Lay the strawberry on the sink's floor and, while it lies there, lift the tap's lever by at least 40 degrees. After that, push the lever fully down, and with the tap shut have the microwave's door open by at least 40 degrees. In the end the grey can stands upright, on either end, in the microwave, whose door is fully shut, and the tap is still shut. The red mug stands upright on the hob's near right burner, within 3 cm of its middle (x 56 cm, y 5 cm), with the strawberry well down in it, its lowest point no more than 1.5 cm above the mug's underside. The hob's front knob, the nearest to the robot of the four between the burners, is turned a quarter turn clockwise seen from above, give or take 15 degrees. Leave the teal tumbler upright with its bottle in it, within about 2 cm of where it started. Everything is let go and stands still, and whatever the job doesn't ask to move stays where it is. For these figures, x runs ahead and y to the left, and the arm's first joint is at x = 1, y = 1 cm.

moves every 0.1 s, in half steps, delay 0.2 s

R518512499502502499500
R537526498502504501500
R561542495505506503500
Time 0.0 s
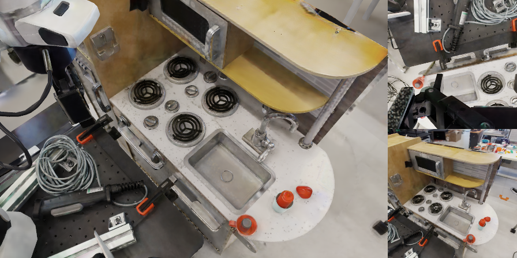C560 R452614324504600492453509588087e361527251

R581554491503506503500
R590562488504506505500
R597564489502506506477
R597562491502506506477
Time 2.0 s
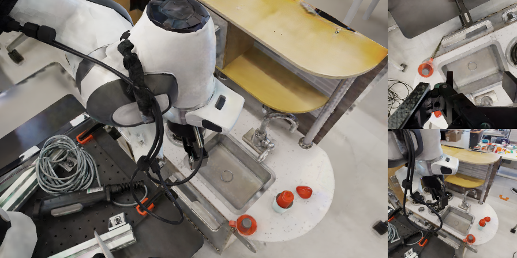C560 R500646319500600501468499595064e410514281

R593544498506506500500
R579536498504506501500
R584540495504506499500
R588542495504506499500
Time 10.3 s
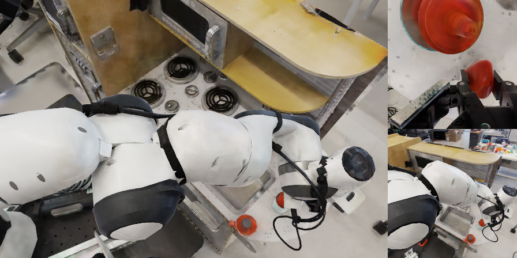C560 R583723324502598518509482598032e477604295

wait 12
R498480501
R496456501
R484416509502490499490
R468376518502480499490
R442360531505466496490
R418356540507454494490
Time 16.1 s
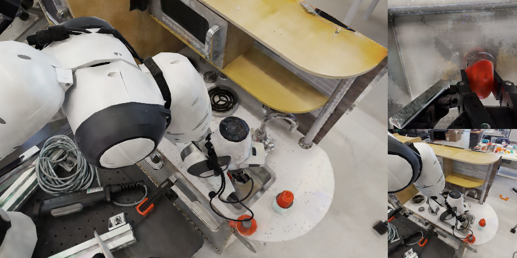C560 R531739343506600507434499575032e471583312

R499502496499500502522
R497500497499500502515
R496496501
R499492502
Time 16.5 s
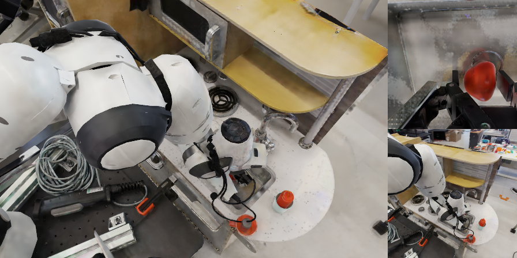C560 R532740342507600506433500575053e471584312

R499492502
R499492502
R497492503
R496492501
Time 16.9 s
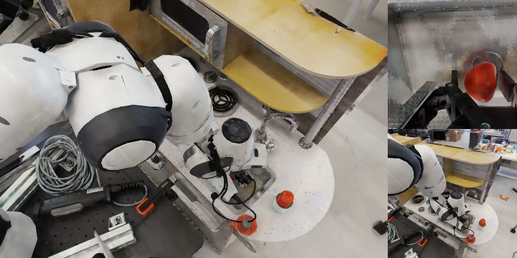C560 R533740342506600506433500575054e471584312

R496494501
R496494501
R496494501
R496494501
R496494501
R494496502
R494496500
R493498498
R495498497
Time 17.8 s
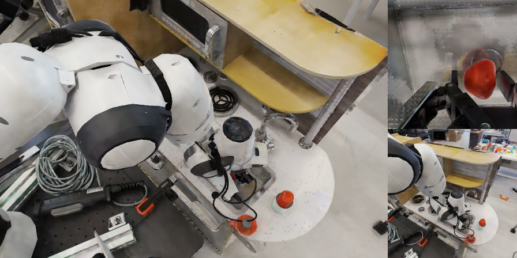C560 R533740343506600506433500574054e471584312

hold
hold
hold
hold
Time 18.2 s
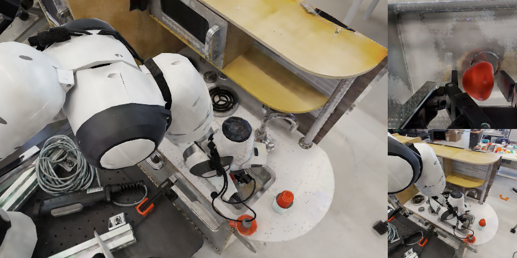C560 R532739343506600506433499574054e471583312

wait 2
R502480499
R502458499
R504416501501500498500
R506382500503500495500
R521372502513498486500
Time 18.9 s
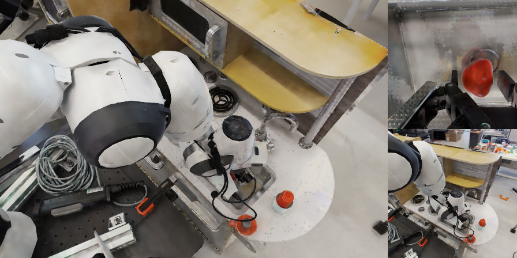C560 R533737343506600506433500574054e470581312

R534374503523494479500
R546398501531492470500
R555424497536490467500
R564458498534490467500
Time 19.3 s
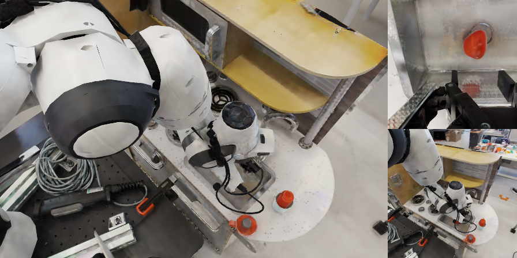C560 R537719345514598512433500574054e469569307

R570480505532492468500
R564512513524494476500
R554536522518498484500
R547552526511500488500
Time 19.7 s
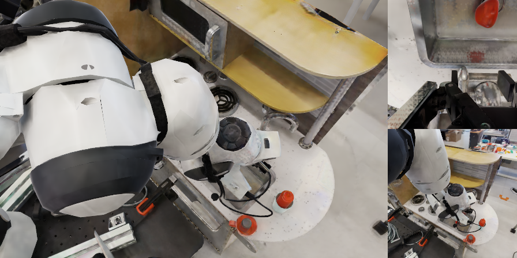C560 R544710345527592528429500570054e472566293

R545548527508500491500
R542544523506500492500
R540538517506500492500
R540536516504502493500
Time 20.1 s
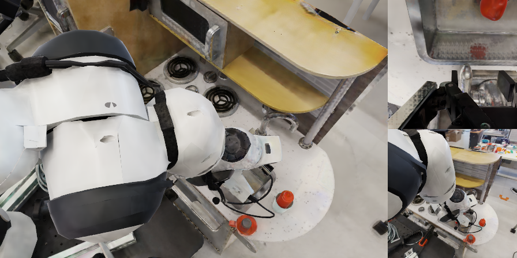C560 R547714347529590532428499569054e475572289

R537534514504502493500
R535532513504502493500
R532532511502500493500
R532534511503500495500
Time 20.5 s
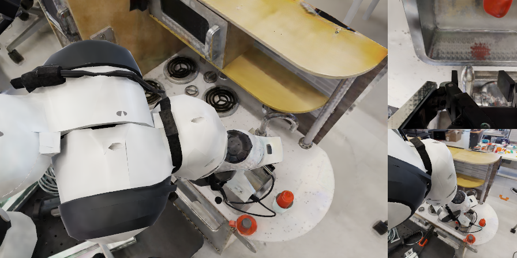C560 R549716348530590533428499570054e476576290

R529530508503500495500
R529526506
R526522505
R524520504
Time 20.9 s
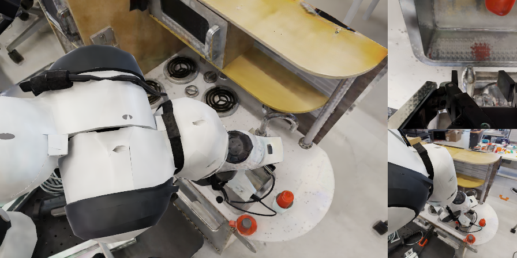C560 R550718349530589533428499569054e476578290

R522518504
R522518504
R520518505501502496460
R518514503501502496460
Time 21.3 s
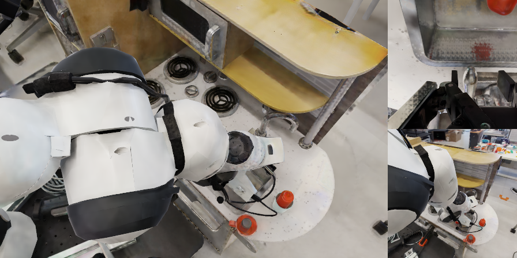C560 R551719350531589533428499569054e477580290

R513506502501502498460
R509500502501500498464
R499494504502500499480
R496492507501500498480
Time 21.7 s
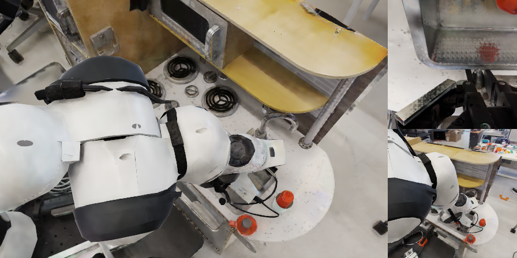C560 R553722349532589533428499570020e477583291

R496492507502500499480
R496492507
R496492507
R496492507
R496492507
R496492507
R496492507
R496492507
R496492507
R496492507
R496492507
R496492507
R496492507
R495488504
R491482498500500500490
R491470498498500501490
R491458496497500503490
R491446498
R492436500495500506490
R495428504493500506490
R497420505493500506490
R500420508495502504490
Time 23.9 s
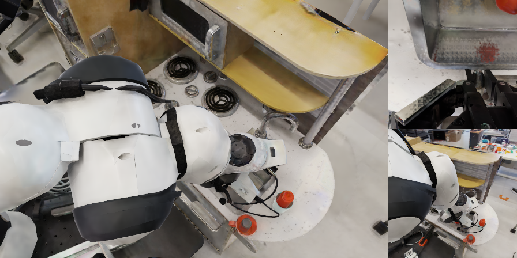C560 R553721349531589533428499569021e477582291

R503422510
R503416512
R506408515
R509400516
